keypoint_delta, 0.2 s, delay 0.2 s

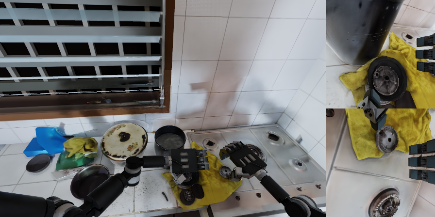R 366 759 461, 9 99 6, -25 8 -96, 89, tips -112 -50 140, -141 -151 138, -115 -171 137, -90 -190 129. L 121 740 439, -20 89 40, 72 -15 68, 114, tips -111 41 144, -162 176 129, -136 197 129, -109 216 121. Base. Camera 823, 1 61 79, 100 -1 0

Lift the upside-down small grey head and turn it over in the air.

R500500500499500496501500504t500500500i501501500m501501500r501501500 L502501499475504478523495523t500510496i526470508m525469508r524468508 B500500500
